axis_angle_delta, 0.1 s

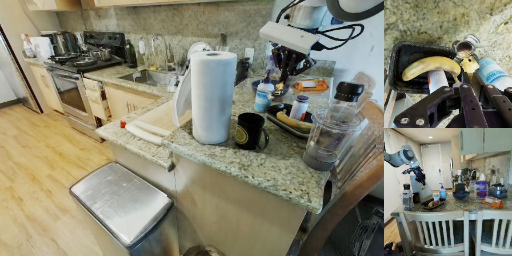R 559 0 200, 21 -23 -95, 98 -1 22, 10. Camera 266 594 381, 69 -51 -52, -60 -80 -2

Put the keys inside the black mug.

position: -0.4 4.0 0.6; rotation: -0.70 0.11 0.71 6.2; gripper: 0.0
